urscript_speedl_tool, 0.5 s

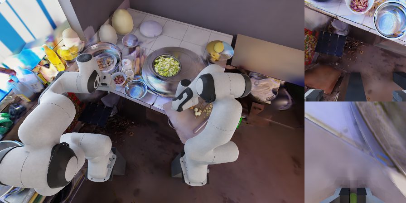R 231 1114 593, 0 100 0, 56 0 83, 7. L -298 821 517, -1 100 0, 100 1 -7, 78. Camera 1142, 2 88 48, 100 -2 0

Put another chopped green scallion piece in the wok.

speedl(in_tool([0.096, 0.077, -0.199, 0.00, 0.00, 0.06]), a=5) # right
rq_move(224) # right
speedl(in_tool([0.000, 0.000, 0.000, 0.00, 0.00, 0.00]), a=5) # left
rq_move(0) # left
